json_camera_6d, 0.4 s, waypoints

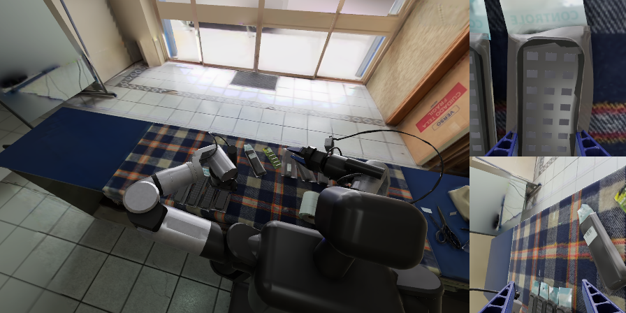R 237 -16 756, -59 -37 71, 49 54 69, 55. L -47 167 850, 3 50 87, 97 19 -14, 45. Camera 800, 0 -61 -79
{"right": {"position": [0.237, -0.016, 0.756], "rotation": [0.639, -0.756, 0.141, 0.487, 0.540, 0.686], "gripper": 0.055}, "left": {"position": [-0.047, 0.167, 0.850], "rotation": [0.235, -0.847, 0.476, 0.972, 0.189, -0.143], "gripper": 0.045}}

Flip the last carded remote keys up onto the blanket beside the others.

{"right": {"position": [0.237, -0.016, 0.756], "rotation": [0.639, -0.756, 0.141, 0.487, 0.540, 0.687], "gripper": 0.056}, "left": {"position": [-0.045, 0.171, 0.853], "rotation": [0.234, -0.845, 0.480, 0.972, 0.187, -0.145], "gripper": 0.059}}
